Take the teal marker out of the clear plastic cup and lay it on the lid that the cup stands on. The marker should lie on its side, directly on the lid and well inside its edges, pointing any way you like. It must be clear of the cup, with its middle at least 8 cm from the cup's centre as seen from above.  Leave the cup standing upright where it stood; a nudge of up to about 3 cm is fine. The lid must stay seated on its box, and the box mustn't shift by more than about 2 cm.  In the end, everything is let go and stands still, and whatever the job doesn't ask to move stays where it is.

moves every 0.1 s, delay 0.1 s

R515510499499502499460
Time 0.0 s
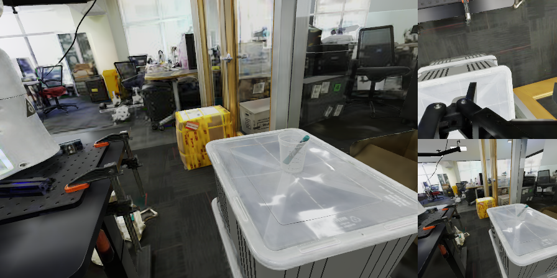C524 R458453396494598519494481598088e350392342

R529521499498505499460
R551536498497509498460
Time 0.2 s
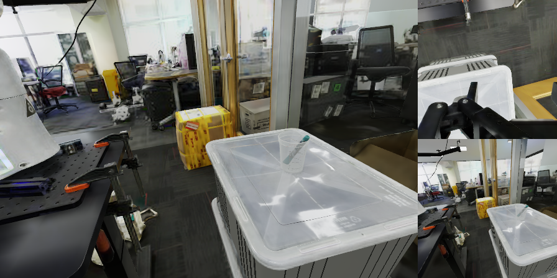C524 R459454396494598519495481598081e351392342

R566548496495513498460
R576555495494515498466
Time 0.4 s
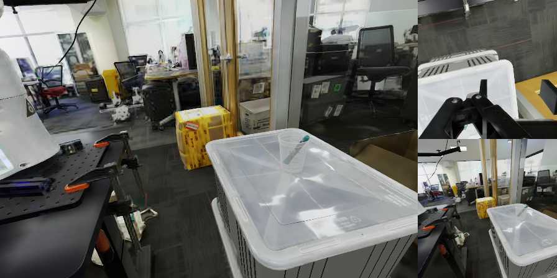C524 R465458396497598519499481598060e354390344

R579558495492517498475
R580558496492518497485
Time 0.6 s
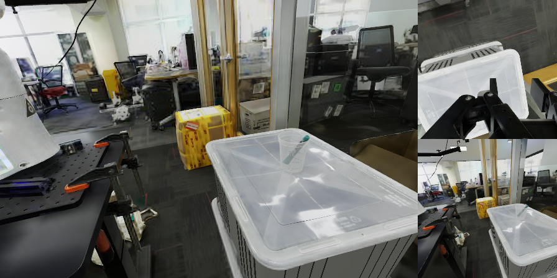C524 R475466395500598517506483598040e362387347

R580556497492519497500
R581554499492520496500
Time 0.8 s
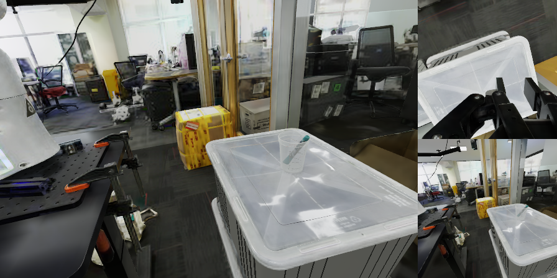C524 R486475394503599514515486598030e371384351

R582553499492521496500
R582554500492521496500
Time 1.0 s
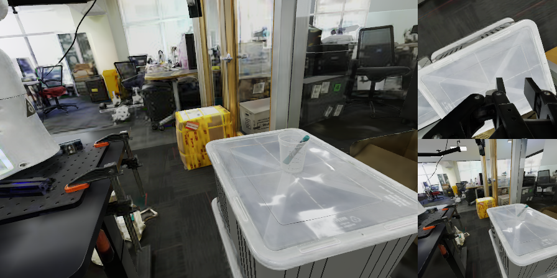C524 R496483393506599510525489596030e382383354

R582556500492522496500
R582558501492522496500
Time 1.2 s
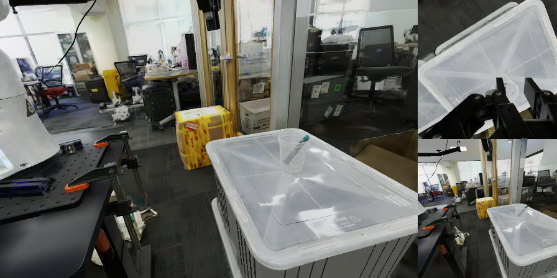C524 R506491392509599505535492594030e393383357

R582560501493522496500
R582562502494521496500
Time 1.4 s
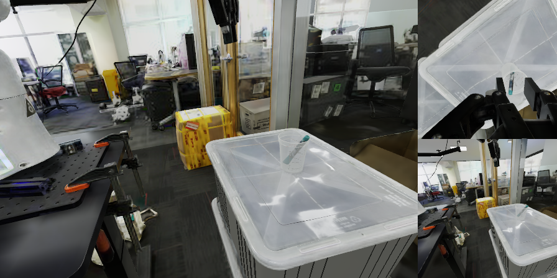C524 R516499392511599500545495589030e405385359

R582563501494521495500
R581565500494520495500
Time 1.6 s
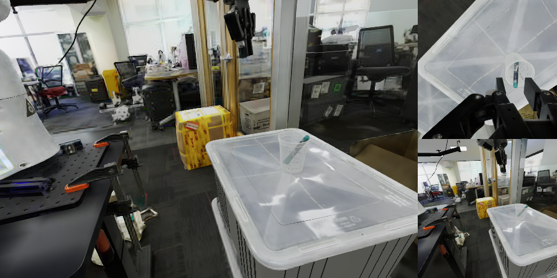C524 R526508391513599495554497584030e417389361

R580567500493520495500
R577570501494518495500
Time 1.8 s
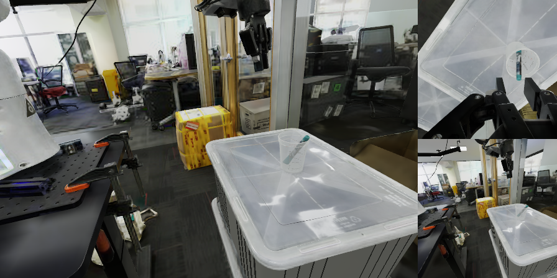C524 R535518390514599491562498578030e429395363

R575572502494517495500
R568574502494514495500
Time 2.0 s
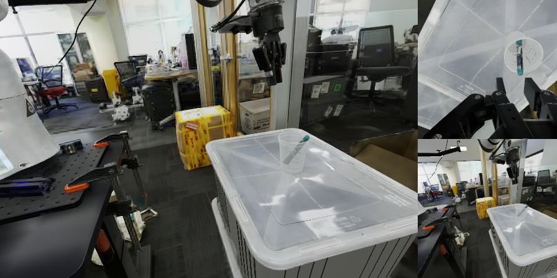C524 R544527390514598487569500572030e439403366

R562575502494512495500
R548563503495507496500
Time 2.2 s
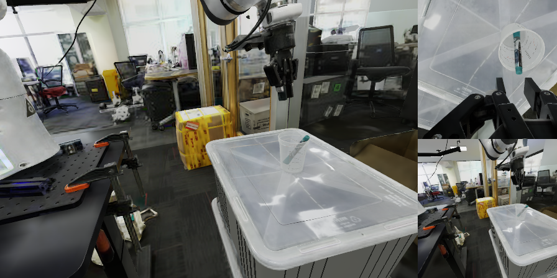C524 R552538390514598484574500567030e447412370

R537551503497504496500
R527529503498501496500
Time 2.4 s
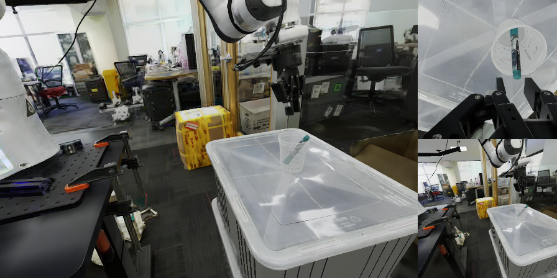C524 R556549390513597482577501564030e453420372

R520511501498501496500
R516500500498500497500
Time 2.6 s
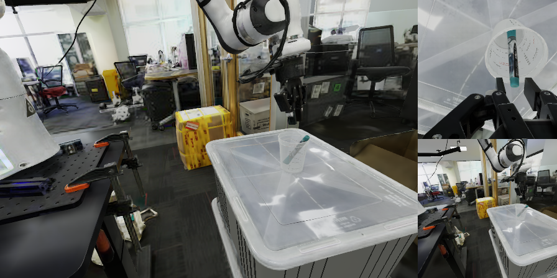C524 R559554390514597482577501563030e456425373

R513495501498500497500
R510495500498500497500
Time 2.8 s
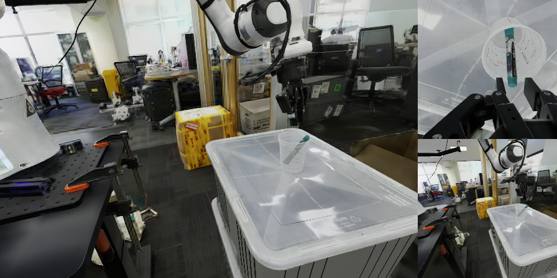C524 R560555390514597482577500563030e457426373

R508497500498500498500
R506499500
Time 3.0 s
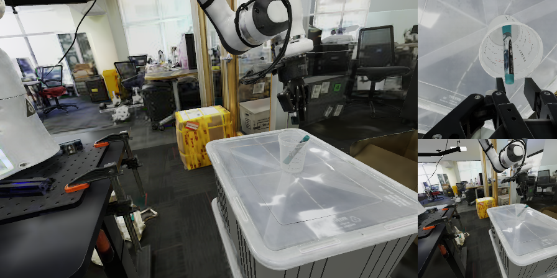C524 R561554390516597481577500563030e456426374

R504501500
R502502499
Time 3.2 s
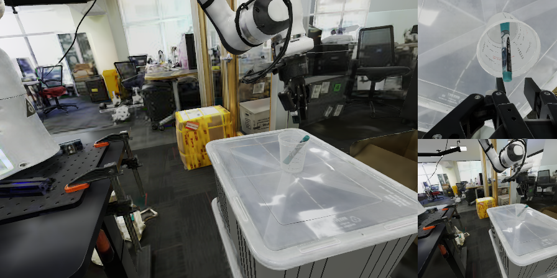C524 R562553391516597481577500563030e456426374

R501502499
hold
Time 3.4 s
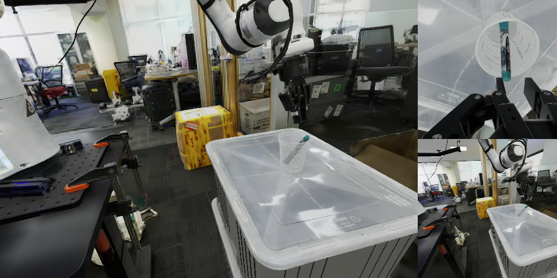C524 R562554391517597480577500563030e457427374

hold
hold
